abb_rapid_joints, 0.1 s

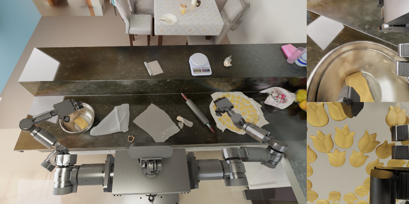R joints -87 17 -131 101 125 18 97, 505 -604 48, -12 -26 -96, -96 29 4, 58, tips -59 -58 142, -73 -123 140, -50 -143 139, -6 -90 63. L joints -103 -51 -144 80 -94 -113 -82, 455 558 195, 13 35 -93, 87 -49 -6, 75, tips -58 71 137, -72 152 129, -52 182 130, -11 105 32. Camera -102 6 1257, 50 -3 -86, -4 -100 2
T_ROB_R: MoveAbsJ [-87.2,16.7,-130.6,101.3,124.9,18.0,97.1], vmax, fine, tool0;
T_ROB_R: g_MoveTo 58.0;
T_ROB_R: Set_thumb [-59.1,-57.6,142.1];
T_ROB_R: Set_index [-73.0,-122.7,139.8];
T_ROB_R: Set_middle [-50.1,-143.0,138.9];
T_ROB_R: Set_ring [-5.7,-89.7,62.9];
T_ROB_L: MoveAbsJ [-103.1,-50.6,-143.7,80.3,-93.5,-112.8,-81.9], vmax, fine, tool0;
T_ROB_L: g_MoveTo 74.6;
T_ROB_L: Set_thumb [-58.0,70.8,136.9];
T_ROB_L: Set_index [-72.3,152.2,129.2];
T_ROB_L: Set_middle [-52.1,181.7,129.9];
T_ROB_L: Set_ring [-11.0,104.9,32.4];

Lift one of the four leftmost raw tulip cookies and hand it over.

T_ROB_R: MoveAbsJ [-88.5,17.8,-128.6,100.0,122.0,16.1,98.2], vmax, fine, tool0;
T_ROB_R: g_MoveTo 61.1;
T_ROB_R: Set_thumb [-58.7,-58.0,141.8];
T_ROB_R: Set_index [-73.5,-123.6,140.2];
T_ROB_R: Set_middle [-50.0,-142.8,138.8];
T_ROB_L: MoveAbsJ [-103.0,-50.5,-143.4,80.1,-93.4,-112.8,-81.6], vmax, fine, tool0;
T_ROB_L: g_MoveTo 76.0;
T_ROB_L: Set_thumb [-57.8,71.2,136.6];
T_ROB_L: Set_index [-72.2,151.9,129.1];
T_ROB_L: Set_middle [-51.8,181.1,129.9];
T_ROB_L: Set_ring [-11.0,104.9,32.3];
